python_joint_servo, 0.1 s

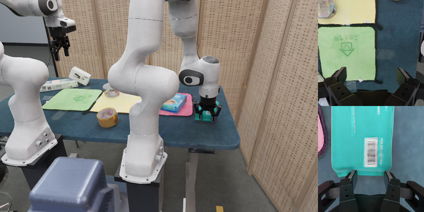R joints -13 12 -17 -157 63 175 -126, 298 -507 38, 16 -6 -99, -19 -98 3, 46. L joints 1 -40 0 -154 1 113 44, 330 260 308, -2 1 -100, -100 -4 2, 85. Camera -664 -423 636, 86 15 -49, 17 -99 0
right.servo_j([-0.229, 0.203, -0.296, -2.737, 1.097, 3.051, -2.199])
right.gripper.move(0.046)
left.servo_j([0.017, -0.690, 0.007, -2.682, 0.013, 1.972, 0.768])
left.gripper.move(0.085)

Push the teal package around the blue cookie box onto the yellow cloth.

right.servo_j([-0.205, 0.308, -0.302, -2.579, 0.975, 2.955, -2.111])
